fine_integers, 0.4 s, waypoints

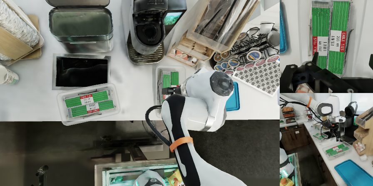R 492 -78 153, 0 0 -100, 3 100 0, 88. Camera 447 205 891, 6 -16 -98, -2 -99 16
49218,-7764,15281,404,31412,9,8785

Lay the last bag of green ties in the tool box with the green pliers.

done
